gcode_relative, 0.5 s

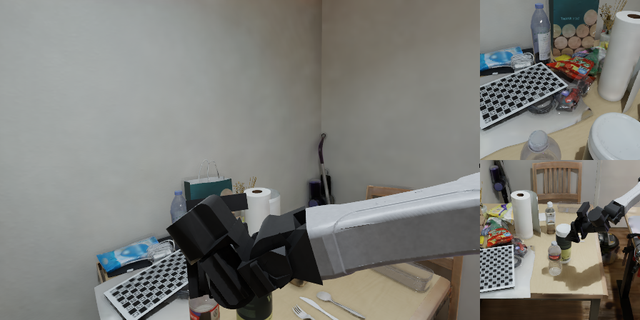R 509 245 244, 87 -36 -33, -38 -93 2, 56. Camera 156 441 518, 80 -58 -14, -59 -80 -4

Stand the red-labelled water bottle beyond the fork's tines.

G91 G1 X-0.5 Y15.7 Z-5.8 A-0.3 B0.1 C0.8 S56.4
